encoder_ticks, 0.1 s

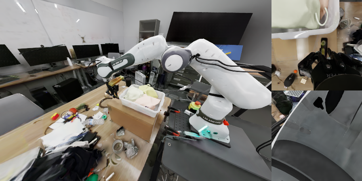R joints 9 57 0 -59 -1 103 13, 705 116 324, -24 -2 -97, 5 100 -3, 26. Camera 272 515 789, 39 -72 -58, -87 -49 2
2150,2699,2051,1378,2039,3217,2197,26

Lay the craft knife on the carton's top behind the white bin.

2116,2647,2054,1296,2040,3257,2135,0
